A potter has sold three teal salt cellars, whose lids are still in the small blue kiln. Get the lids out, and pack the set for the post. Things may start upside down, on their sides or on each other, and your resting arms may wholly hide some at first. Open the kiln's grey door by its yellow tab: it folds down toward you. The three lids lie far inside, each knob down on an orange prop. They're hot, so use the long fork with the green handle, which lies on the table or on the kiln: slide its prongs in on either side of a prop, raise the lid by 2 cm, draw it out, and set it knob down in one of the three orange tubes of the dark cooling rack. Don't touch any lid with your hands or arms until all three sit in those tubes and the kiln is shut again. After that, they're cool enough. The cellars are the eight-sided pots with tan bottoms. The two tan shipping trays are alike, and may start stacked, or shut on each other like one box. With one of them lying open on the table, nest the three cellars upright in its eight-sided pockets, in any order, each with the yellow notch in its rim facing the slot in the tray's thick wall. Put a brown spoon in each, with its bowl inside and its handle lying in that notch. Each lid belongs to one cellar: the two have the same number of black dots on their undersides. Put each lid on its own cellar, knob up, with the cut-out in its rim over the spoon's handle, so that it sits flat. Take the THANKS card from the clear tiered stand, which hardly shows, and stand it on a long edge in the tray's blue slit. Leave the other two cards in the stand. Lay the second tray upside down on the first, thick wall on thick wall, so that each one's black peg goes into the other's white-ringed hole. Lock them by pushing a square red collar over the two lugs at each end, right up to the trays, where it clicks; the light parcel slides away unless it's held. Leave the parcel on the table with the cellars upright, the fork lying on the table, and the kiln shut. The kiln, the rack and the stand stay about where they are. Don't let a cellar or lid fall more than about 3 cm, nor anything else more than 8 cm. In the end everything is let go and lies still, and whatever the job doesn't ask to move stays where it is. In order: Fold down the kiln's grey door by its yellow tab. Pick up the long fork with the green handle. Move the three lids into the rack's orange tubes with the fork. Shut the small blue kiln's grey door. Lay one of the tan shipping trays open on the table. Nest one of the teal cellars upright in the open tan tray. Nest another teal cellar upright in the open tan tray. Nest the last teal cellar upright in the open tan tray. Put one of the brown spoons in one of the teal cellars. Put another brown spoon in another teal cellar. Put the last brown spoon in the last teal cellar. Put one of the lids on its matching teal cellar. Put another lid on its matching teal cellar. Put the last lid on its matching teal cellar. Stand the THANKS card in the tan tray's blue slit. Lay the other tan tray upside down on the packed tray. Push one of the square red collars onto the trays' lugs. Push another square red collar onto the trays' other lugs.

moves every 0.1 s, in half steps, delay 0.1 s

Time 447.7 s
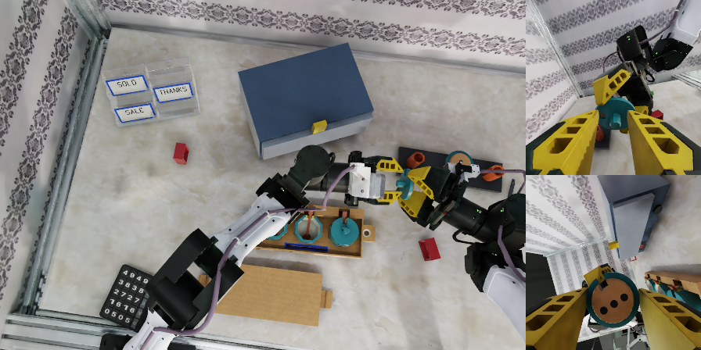C576 R567690294417510556491595470059 L566685293600502491491525404033

L516532498498506501500
L516532498498506501500
L513530497497506502500
L508518497
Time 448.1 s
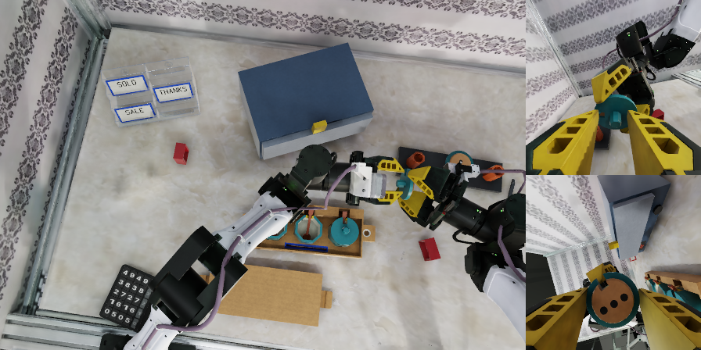C576 R567690294417510556491595470059 L568689293599503489489524404033

L503504498
L502496499
hold
hold
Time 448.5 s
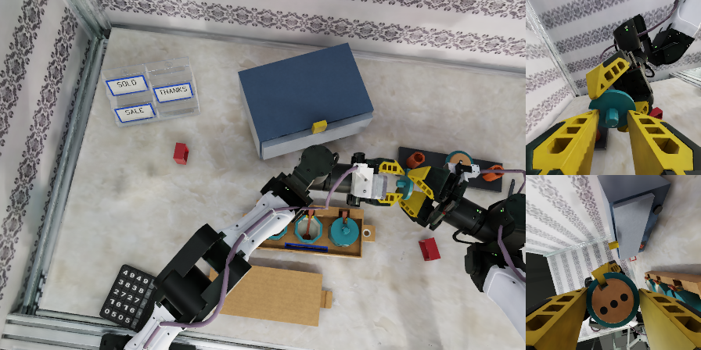C576 R567690294417510556491595470059 L568689293599503488487524404033

L500500500500500500467
L500500500500500500467
L500500500500500500487
L500500500500500500488
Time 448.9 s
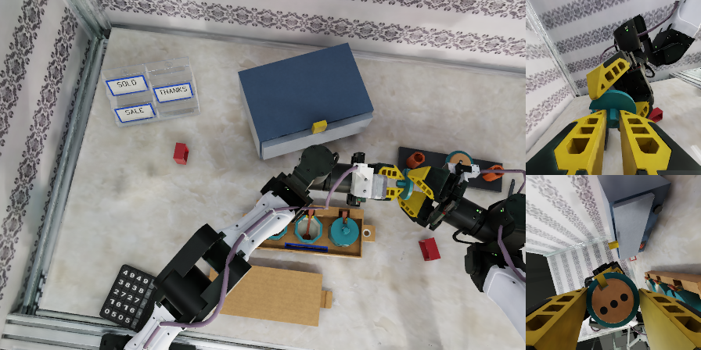C576 R567690294417510555491595470059 L568689293599503488488524404013

L500500500500500500488
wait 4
R501500502500500500521
R501500502500500500521
R501500502500500500518
hold
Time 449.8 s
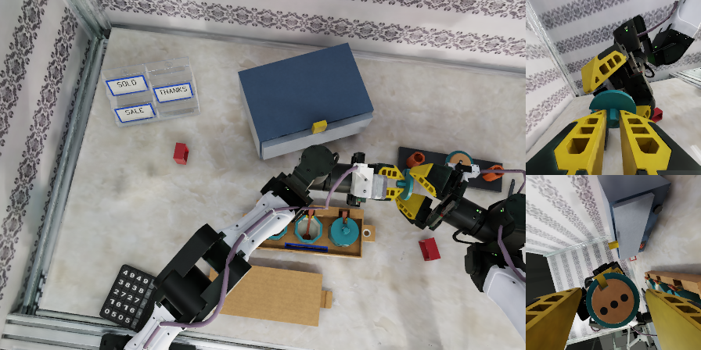C576 R567690294417510555491595470079 L568689293599503488487524404013

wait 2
R519510479496498498500
R539520456492494496500
R543524448492492496500
R547524447491488482500
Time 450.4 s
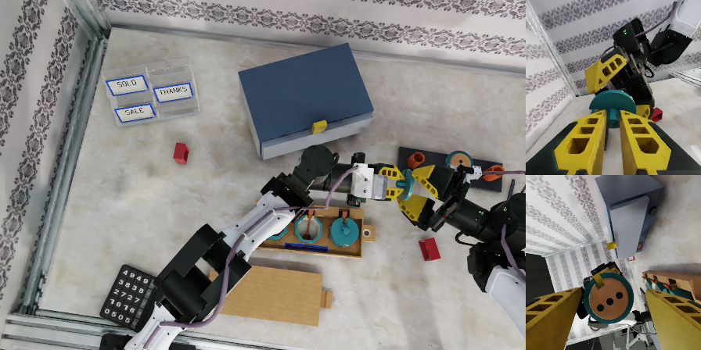C576 R572692293418512556493595469079 L568689292599503488487524404013

R537526450491484469500
R534516468494480457500 L480524498498496517490
R534512476497480451500 L461546495496492534490
R539520482493482447500 L442546487497490548490
